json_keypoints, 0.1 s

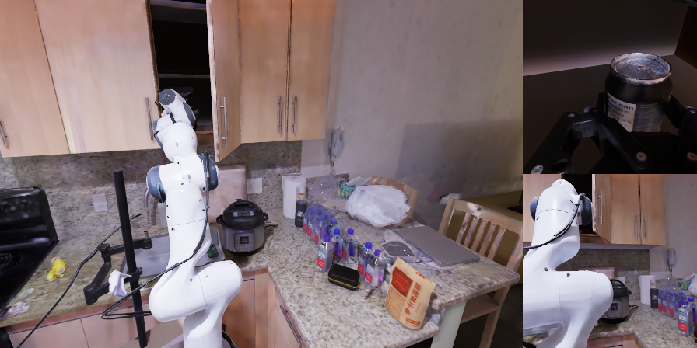R 394 727 744, 64 72 -27, 74 -67 -1, 69. Camera -264 -537 836, 66 69 -29, 73 -69 0
{"arm": {"points": [316.7, 641.4, 777.0, 361.0, 757.2, 744.9, 427.0, 697.3, 744.0]}}

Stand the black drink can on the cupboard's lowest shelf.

{"arm": {"points": [316.5, 642.4, 776.5, 375.6, 744.5, 743.6, 411.9, 711.6, 743.3]}}
